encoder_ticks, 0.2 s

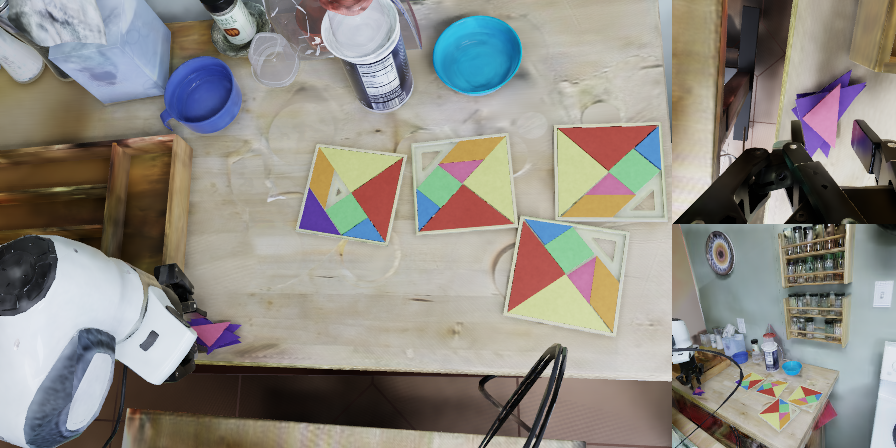R joints 152 55 -96 -167 76 124 68, 246 174 50, 1 -1 -100, 99 15 1, 41. Camera 144 -205 856, 28 24 -93, 7 -97 -23
3780,2674,951,144,2909,3459,2818,41

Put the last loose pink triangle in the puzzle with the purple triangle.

3775,2670,953,145,2912,3459,2812,41
